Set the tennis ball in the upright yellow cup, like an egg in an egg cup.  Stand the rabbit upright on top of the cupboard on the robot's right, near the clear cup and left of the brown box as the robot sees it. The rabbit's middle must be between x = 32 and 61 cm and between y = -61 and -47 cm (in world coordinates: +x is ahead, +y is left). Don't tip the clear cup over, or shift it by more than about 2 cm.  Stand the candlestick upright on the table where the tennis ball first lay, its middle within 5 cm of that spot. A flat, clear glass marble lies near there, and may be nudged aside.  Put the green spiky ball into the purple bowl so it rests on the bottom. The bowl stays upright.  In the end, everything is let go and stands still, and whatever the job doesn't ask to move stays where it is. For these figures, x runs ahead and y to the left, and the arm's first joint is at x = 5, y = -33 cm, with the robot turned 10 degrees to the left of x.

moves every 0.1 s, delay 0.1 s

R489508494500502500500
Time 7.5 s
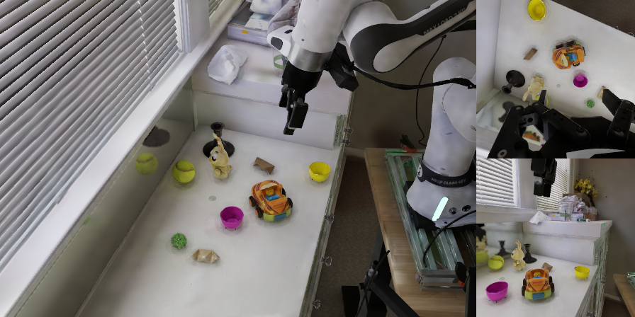C540 R526669481481597512506513401087e654581490

R478517489499504500500
R477516489499504500500
R469520486499508499474
R463521486498512498474
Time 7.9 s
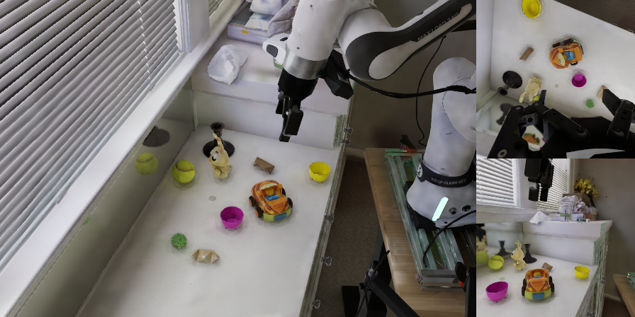C540 R523674478482598511503512401084e648580489

R458523484498515498477
R455526483497517498487
R453528483497518498500
R453528483497518498500
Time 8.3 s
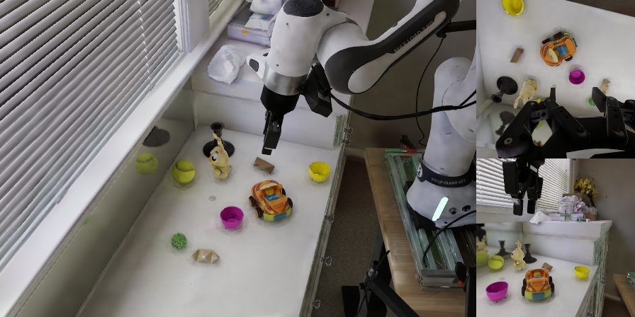C540 R514682473486598511487509401061e634578488

R453529483497518498500
R453529482497518498500
R454529482497518499500
R454529481497518499500
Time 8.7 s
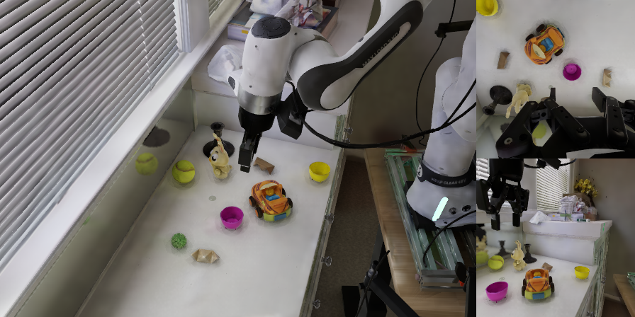C540 R503691468490599510470506405061e617580489

R453529481497519499500
R454528481496519498500
R453528480496519498500
R453527479496518498500
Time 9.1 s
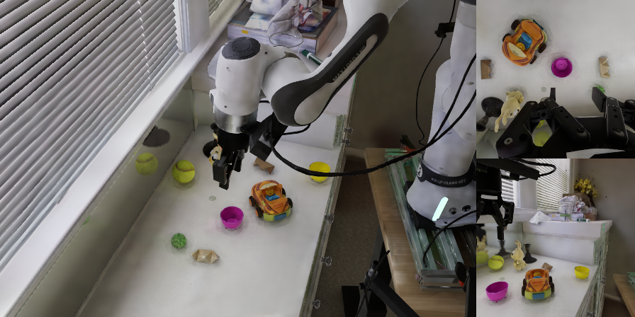C540 R493700463494600507453503412061e601584490

R454527478497518498500
R455527477497518498500
R456528478498518497500
R457528481498518497500
